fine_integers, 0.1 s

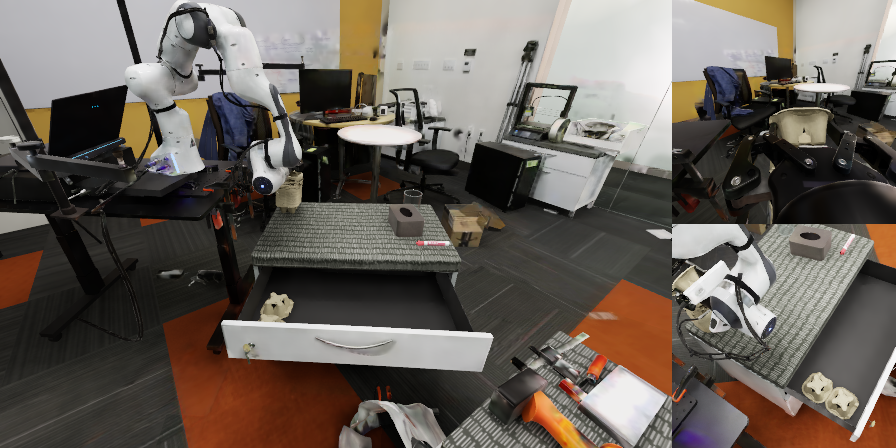R 400 148 232, -6 100 -4, 100 5 -6, 88. Camera 817 -1062 598, -15 87 -47, 99 17 0
39958,14800,23212,-12241,-12216,-11072,8820

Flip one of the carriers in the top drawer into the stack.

39971,14700,23100,-12269,-12199,-11117,8820
